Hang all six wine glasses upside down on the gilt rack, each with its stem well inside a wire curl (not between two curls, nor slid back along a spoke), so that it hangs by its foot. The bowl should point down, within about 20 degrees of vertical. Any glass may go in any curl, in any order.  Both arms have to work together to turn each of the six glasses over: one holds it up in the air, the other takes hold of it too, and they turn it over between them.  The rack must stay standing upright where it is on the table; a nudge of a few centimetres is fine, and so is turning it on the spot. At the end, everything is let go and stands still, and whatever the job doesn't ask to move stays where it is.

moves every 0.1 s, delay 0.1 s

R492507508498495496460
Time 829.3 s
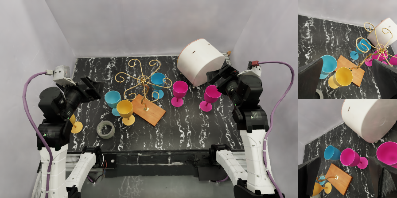C559 R570651369495525597582556490089 L441642356523516596591461484088

R484514516496490492460
R476522524495485488468
R470525528495481486495
R475517522498484488500
R475513521501483488500
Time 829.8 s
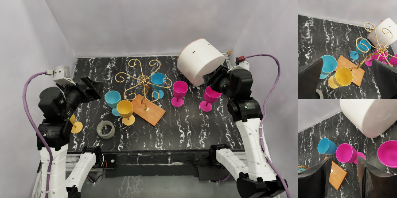C559 R564660376486536592587548494047 L441642356523516596591461484088

R474512522502482487500
R476507519503483489500
R473512523502481488500
R471513524502481488500
R473507521503482489500
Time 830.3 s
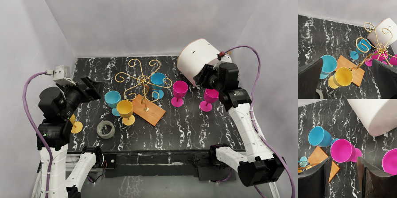C559 R557670384475546586593536507047 L441642356523516596591461484088

R471506523503481489500
R471503524504480489500
R473496523506482491500
R470500524506481491500
R470503524506480490500
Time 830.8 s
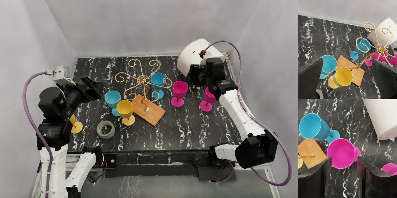C559 R548681391466556576594525524047 L441642356523516596591461484088

R472501524506481491500
R470504525506480491500
R469505526505480491500
R470502524506481492500
R466500524506480492500
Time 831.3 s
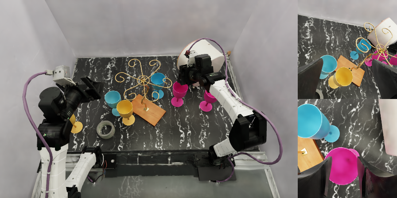C559 R539691399459563566590515542047 L441642356523516596591461484088

R466499521505481492500
R465496520505482493500
R472495514504485494500
R476495508503487495500
R480494505502489496500
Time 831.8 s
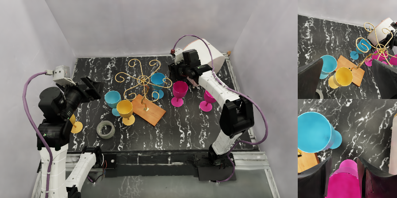C559 R528695406453566559582506558047 L441642356523516596591461484088

R479491505502490497500
R480492503502491497500
R483493502501492498500
R485493501501493498500
R486492502502494498500
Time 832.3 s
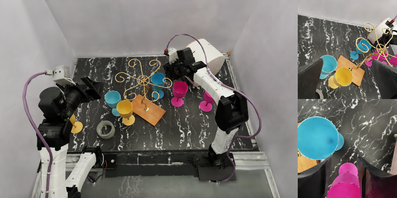C559 R523696408452569555577503564047 L441642356523516596591461484088

R485492502502494498500
R486492502502494498500
R489492502502495499500
R493492501502497499500
R495493500502497500500
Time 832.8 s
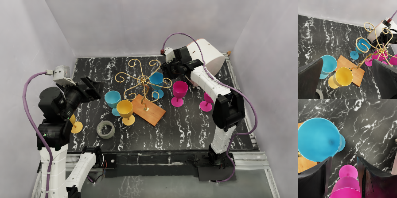C559 R520696409451570552574501567047 L441642356523516596591461484088

R495492500
R495492500502498500500
R495492500
R495493501
R498496501
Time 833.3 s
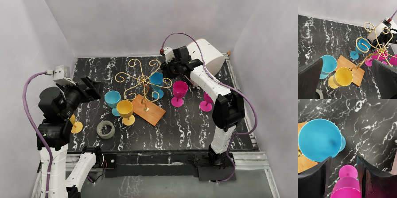C559 R519695409451569552573500568047 L441642356523516596591461484088

hold
hold
R501502500
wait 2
R495504505501500501500 L506497503500501494500
R489507509502499502500 L512494505500502488500
R485513514503499502500 L520490509499503481500
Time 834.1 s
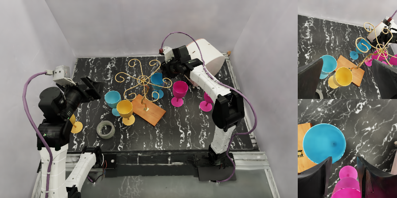C559 R518695409450569552573500569047 L441642356524516596590460484088

R481516518503499503500 L524487512499504476500
R481516519504499503500 L526484514500503473500
R482514519504500503500 L525482514500503472500
R485509517504500503490 L526479513501503471500
R486504515504501503490 L525476513502502470500
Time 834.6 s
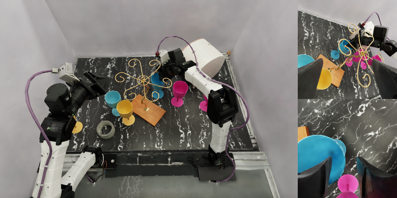C559 R514704413450570551572501570045 L451640359534513593576438481088

R490498512504501503472 L525476513502502469500
R492493509504501503479 L525476512502502469500
R495492507504501503469 L523474512502502469500
R495492506504502502483 L522472512502502469500
R496492505503502502490 L522472512502502469500
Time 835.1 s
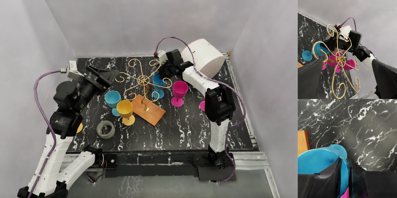C559 R512706415449569551571501570011 L461637363541503591552417480088

R498495505503502501491 L522472511502503469500
R498481505503502502491 L522472510502503468500
R499467506502501502491 L520471509502503468500
R505459516502504509491 L519471508502503469500
R511459523501506514491 L517471507502503470500
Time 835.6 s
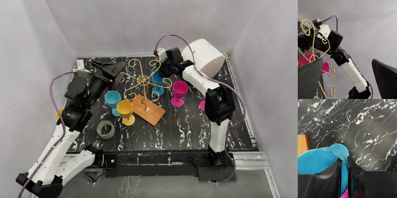C559 R511701418448566554572499570010 L472632368545492589521404481088

R514476519497506514491 L511475506502502475500
R517477518496506516491 L509475503503501477500
R511468516497505518491 L508475502503501477500
R506460513499504519491 L510478502503502478500
R502450508500504519491 L510481504501503479500
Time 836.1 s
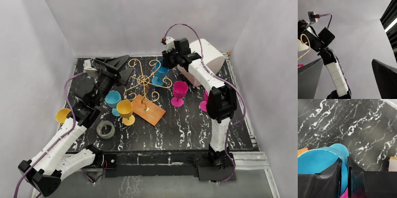C559 R516690426444558560577510563010 L478628371544482588496402482088

R501446504500504518491 L510482504501502479500
R500445500500504518491 L510480503501503478500
R500457497499502514491 L506482500502502482500
R502457493499502513491 L505483501502502483500
R504453491499503513491 L505483501502502482500
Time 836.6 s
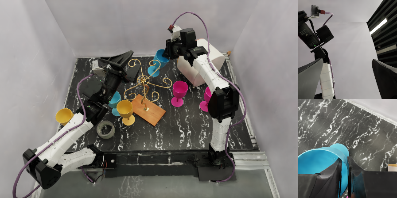C559 R516675430439546565578522558010 L484625373542475587477404484088

R504443489500503515491 L509483501502503481500
R504449489500503513491 L507487501501502484500
R506445486501502513491 L505488501501502485500
R507443483501503514491 L502486499501502485500
R508434480501503516491 L504486499501503484500
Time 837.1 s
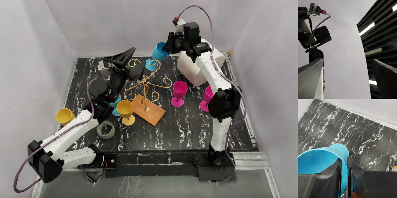C559 R516664431438539568578532554010 L488622375540469586461409485088

R508440481502502514491 L504489499501502487500
R508435477503502515491 L501491499501502490500
R508435474503501515491 L497491498502501493500
R508432472502501517491 L496491497502500495500
R508440476503501514491 L497493497502500496500
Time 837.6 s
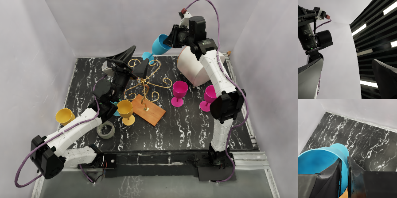C559 R517650429436530570575543550010 L490621375538465586452413486088

R509440471502500514491 L498495497501501497500
R508442466501500514491 L498496497
R508439462501499515491 L499498498
R507447466501499512491 L500499498
R508446462501498512491
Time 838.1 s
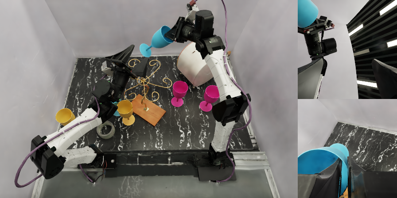C559 R518636423434521572570553548010 L489619375537463585449415485088

R507447459501498512491
R507449455499498513491
R507456460499498510491
R506455457499497510491
R505457455499496510491
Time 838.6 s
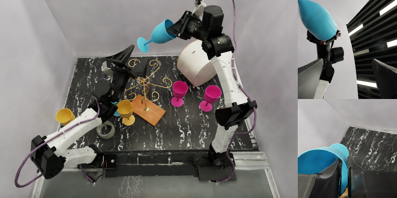C559 R519622414432513572563561549010 L489619375537463585449415485088

R505461454498496510491
R505464456498496510491
R505466459499497509491
R505471464499497508491
R504477468499497506491
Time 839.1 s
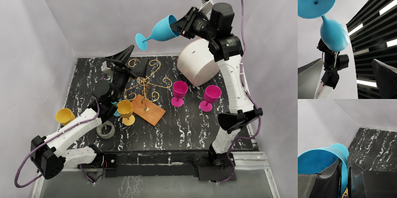C559 R520612405429508570556567549010 L489619374537463585449415485088

R504481472499497505491
R503483474499497504491
R503484475499497504491
R503484475499497504491
R503482474500497504491
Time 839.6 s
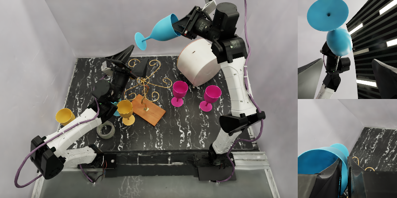C559 R520609401428506569552571548010 L489619374537462585449415485088

R504481473501497504491
R504482475501498503491
R503484478501498503491
R503487481
R502489483
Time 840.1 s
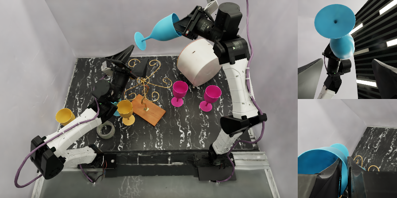C559 R520607398428505569550572548010 L489619374537462585449415485088

R502489483
R503489483
R502489484
R502491488
R501495494
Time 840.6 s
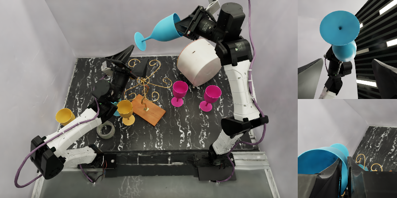C559 R521604395427504568549573548010 L489619374537462585449415485088

hold
R499504505
R499505506
R499505506
R499505506
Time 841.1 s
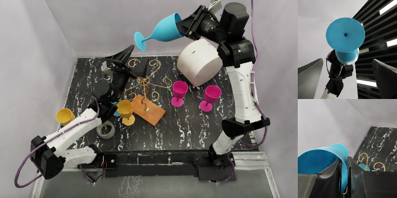C559 R521603392426503568548572550010 L489619374537463585449415485088

R499505506
R499505506
R500504506
R499504505
R500503504
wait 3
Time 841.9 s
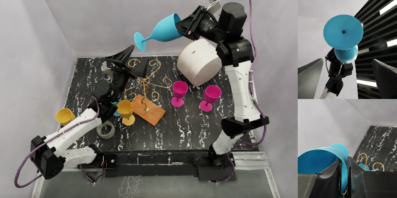C559 R520604394426504567548573549010 L489619374537463585449415485088

L502498512501501499500
L503496522502503499500
L504495522502503499500
L502489523503503497500
L500479515505504495500
L499473513506504493500
L498477513505503494500
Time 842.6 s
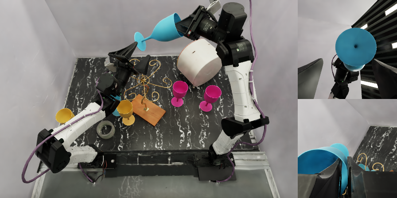C559 R521604394427504568548573549009 L491623383540466585452413487088

L499481509504502495500
L498484508503502496500
L498485508503501496500
L497486510503501496500
R499499498 L497486511503501496500
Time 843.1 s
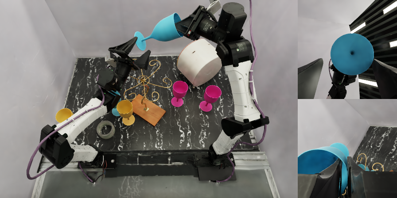C559 R521604394427504568549573548009 L491620387541464584450414487088

R499498498 L497486511502501496500
R500498498 L498487509502500496500
R500497498 L498487505502500496500
R500498498 L498488503502500497500
R500498498 L498489503502500497500
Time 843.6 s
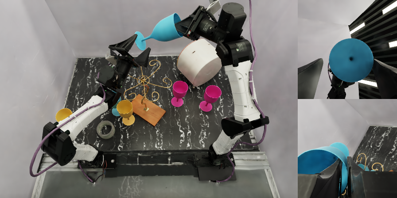C559 R521604394427504568549573548009 L491620389541463583450415487088

R500498498 L498489503502500497500
R500498498 L498489503502500497500
R500498498 L497490502502500497500
L497492500502500497500
L497493499
L498494498
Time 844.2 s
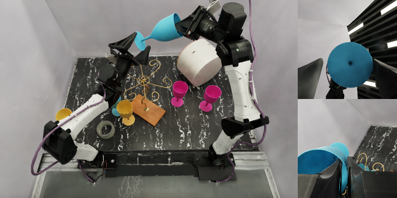C559 R520604394426504567548573549009 L491618391540462583448416486088

L499496499
hold
hold
hold
hold
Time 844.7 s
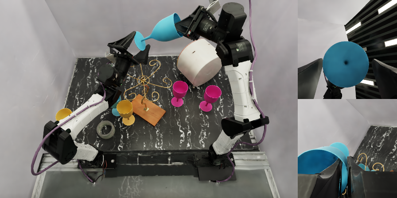C559 R520604394426504567548573549009 L490617390539460583447417485088

hold
L500501500499500501467
L500501500499500501467
L500501500499500501476
L500501500499500501481
L500501500499500501481
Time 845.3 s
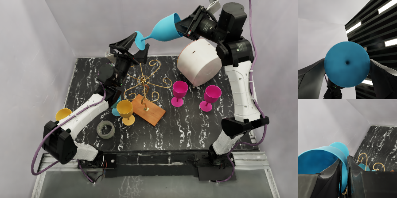C559 R520604394426503567548573549009 L490617390540460582447417485075

L500501500499500501481
R501504500501500504492 L499500500500500505490
R502507500501500509492 L499500501500500510490
R503512500502500516492 L498497501501500517490
R501512500503499521492 L495491499502498522490
R498511502505498525492 L493487498504497525490
R496509503505497526493 L492485497504497526490
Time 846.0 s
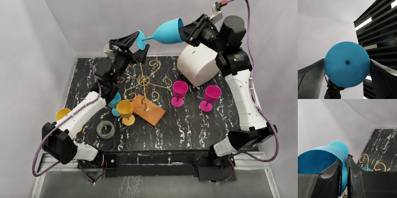C559 R523609393429494570539579546008 L491617391548467581459409488075

R496510504505497527493 L492485497505497526490
R496512504505498526493 L494486496504497526490
R495513503505498527493 L496486496504498526490
R496514504505499527493 L498487497504498526490
R497515505504500527493 L499488499504499526490
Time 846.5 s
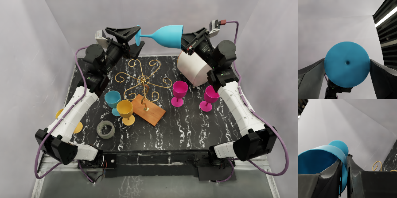C559 R522614392433469568512586550008 L489611390556482581490402484075

R497518506503501526493 L501491501503499525490
R496520506502501526493 L502493501503499525490
R495522508502501527493 L502495502503498526490
R494525509501500526493 L503498502502498525490
R494525509500500525493 L504500502501498524490
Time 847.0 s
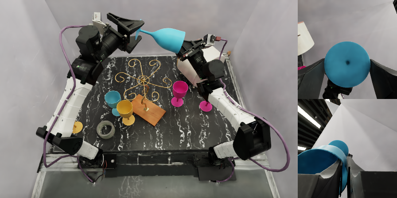C559 R520617392447447566486583554008 L490605390560496580520404480075

R496523508500500521527 L504502501501498520490
R497520506499500517527 L503502501501498517490
R499518506499501511524 L502505501500498512490
R499517506498500507500 L502509502499498509490
R508527500497500503500 L503513504498498506490
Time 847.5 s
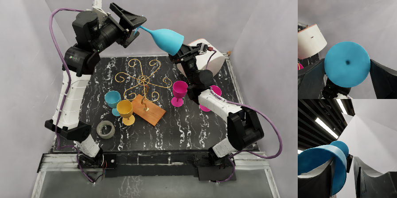C559 R519619392461435564468576557033 L490601390560505580538410477075

R516539496495500501500 L504511504499498504490
R516544496494500499500 L504506504
R518539494493501494500 L497508513504500506490
R518532492493502489500 L490512522506501509490
R512534494491502483500 L482517532509502514490
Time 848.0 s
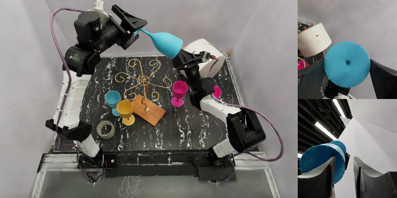C559 R525628390463437568469578555033 L490604390559510580543412478075

R504540501487501479500 L477519539512503516490
R495544508486501479500 L482516532512504514490
R492554514483501477500 L485514530514505515490
R492560516481502475500 L487512530516505517490
R494556514482502478500 L490507525515505514490
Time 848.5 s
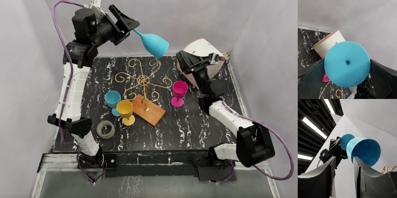C559 R530631387456447572484584552033 L480612402557514581558424472075

R495555511482502476513 L489512530516504516490
R496556510482502475513 L489515532516503518490
R496552511484502479509 L492510525514503514490
R497551510483502477500 L489516527514504517490
R498549509483502476500 L488522528513505519490
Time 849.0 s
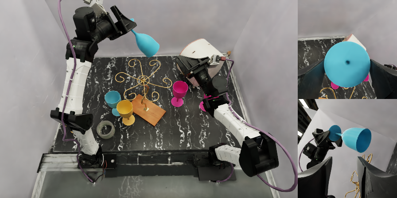C559 R530641388450467580505592540046 L476618412556514582571441461075

R500548507482503473500 L483527525513507523490
R502545505483503472500 L481533523511508525490
R503548504483503471500 L481538513509511526490
R504552504481502470500 L481540504508513527490
R506555503480503470500 L483543489505515526490
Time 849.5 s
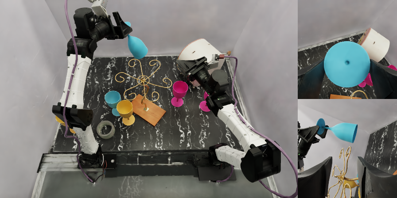C559 R531650389448493585530592526046 L468628420557520580580467451075

R508554502481503471500 L483542478504516525490
R507547502484502477500 L488526475504513519490
R508546502485502479500 L491511464506514515490
R507543502486502480500 L494499459507514513490
R506540503487502481500 L495501457505514511490
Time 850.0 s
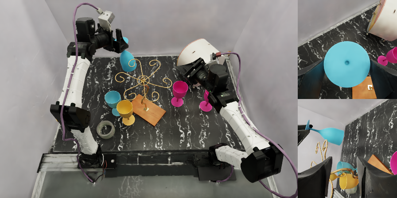C559 R534659388452518586553584512046 L463645417560536571579487440075

R505536504488501484500 L495501464504512509490
R503534503489501486500 L496504469502511507490
R502531503490501488500 L497506473500509505490
R502528503492500489500 L498506475499509504490
R501525503493500490500 L499503475499508502490
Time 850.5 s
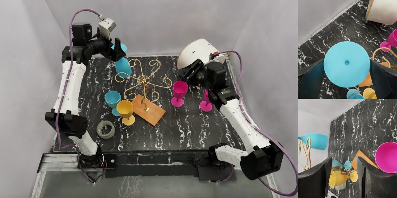C559 R536665388457531585565576505046 L462646407563541565572498431075

R501523503493500491500 L499499476500507501490
R500521503493500492500 L499498477500506501490
R500520503494500493500 L500498478500506501490
R500521503494500493500 L500498479500506501490
R499521503494500493500 L500499481499505500490
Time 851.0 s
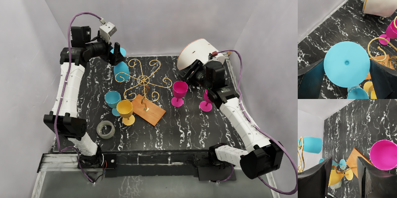C559 R537667388460536584569572502046 L461648403565544562569500427075

R498519503494499494500 L500499483499505499490
R498517504495499495500 L500498486499504499490
R498517504496499496500 L500497488500503498490
R498517504496499496500 L501496489500503498490
R498515503496499497500 L501495489500502498490
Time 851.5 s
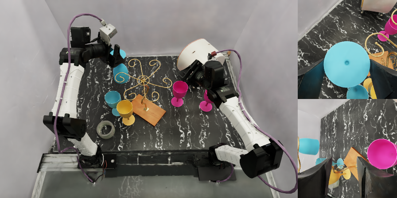C559 R537669388461539583571570500046 L461649401566546560567500426075

R499511502497500498500 L501494491501502498490
R500505500 L501496493
L501499496
hold
L500503503
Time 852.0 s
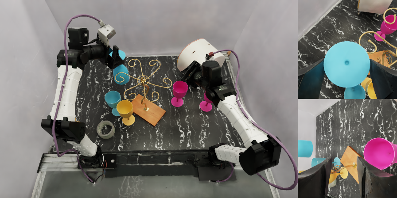C559 R537672389462543582573568498046 L461647398568544559565500424075

L500503503
L500502503
L500502503
L500501503
L500501503
L500501503
L500501503
R502505499497500495500 L506502496
R504511498495501491500 L513503488500499499490
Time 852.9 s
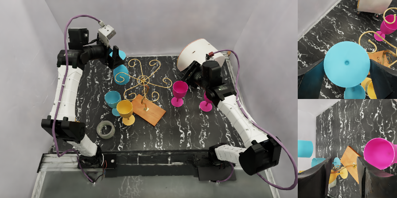C559 R537672388462543582573568498046 L461647398568544559565500424075

R508517497491501485500 L519503480
R510520499490501481500 L523496473502499498490
R513523499488501478500 L523486473505498498490
R515526497487502476500 L521485476506497497490
R516528496486502475500 L520488481505496497490
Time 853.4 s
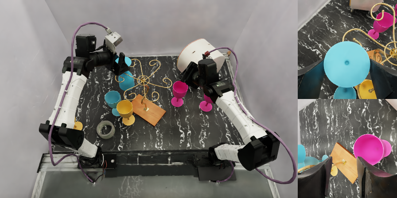C559 R539677388470556578583555492046 L469651391570545556564498423075

R517527495486502475500 L520492485503495498490
R519527495485502475500 L519494491502495498490
R520526494485502474500 L520493495502495499490
R520525494485502474500 L518493500502495499490
R520525493485502474500 L518493504502495499490
